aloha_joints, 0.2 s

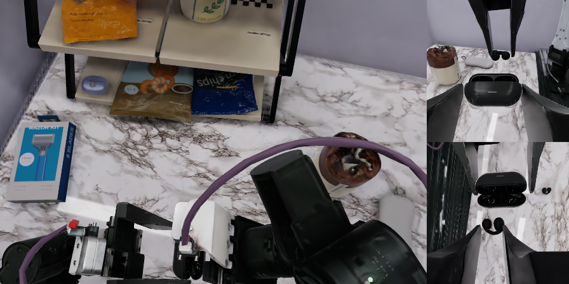R joints 43 94 102 -74 -37 -47, 195 -9 260, -18 67 -72, 98 17 -8, 26. L joints -30 69 12 80 47 -17, 191 51 230, 20 -94 26, -98 -21 0, 69. Camera 156 -5 777, 38 10 -92, 25 -97 0
[-0.515, 1.201, 0.214, 1.392, 0.813, -0.300, 0.66, 0.753, 1.637, 1.784, -1.286, -0.639, -0.816, 0.25]

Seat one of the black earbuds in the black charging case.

[-0.519, 1.208, 0.221, 1.380, 0.815, -0.299, 0.27, 0.794, 1.690, 1.929, -1.391, -0.587, -0.768, 0.20]
